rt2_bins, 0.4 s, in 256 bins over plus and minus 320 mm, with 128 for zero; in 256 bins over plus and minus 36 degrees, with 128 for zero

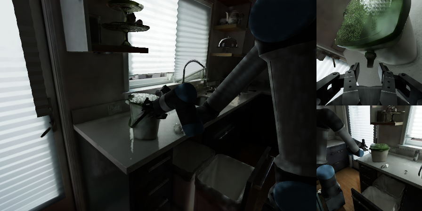R 592 191 202, 85 3 -53, -39 -64 -66, 37. Camera -34 624 479, 75 -59 -30, -62 -79 3

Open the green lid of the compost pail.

0 125 128 131 128 128 128 254
